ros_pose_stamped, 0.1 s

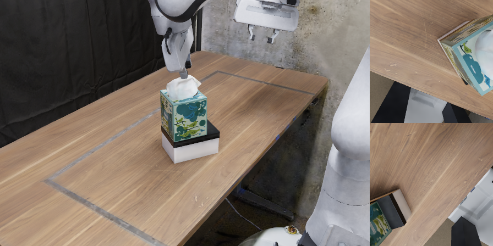R 392 -112 339, 0 30 -95, -82 -54 -17, 47. L 444 245 341, -19 -17 -97, 42 -90 8, 46. Camera -66 1006 701, 49 -72 -50, -83 -56 0
right_pose: {position: {x: 0.3920, y: -0.1120, z: 0.3388}, orientation: {x: -0.876, y: 0.459, z: 0.069, w: 0.134}}
right_gripper: {position: 0.0470}
left_pose: {position: {x: 0.4441, y: 0.2454, z: 0.3406}, orientation: {x: 0.969, y: 0.211, z: -0.112, w: 0.063}}
left_gripper: {position: 0.0465}

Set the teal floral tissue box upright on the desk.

right_pose: {position: {x: 0.4018, y: -0.0879, z: 0.3348}, orientation: {x: -0.836, y: 0.522, z: 0.080, w: 0.153}}
right_gripper: {position: 0.0465}
left_pose: {position: {x: 0.4633, y: 0.2449, z: 0.3367}, orientation: {x: 0.958, y: 0.245, z: -0.132, w: 0.072}}
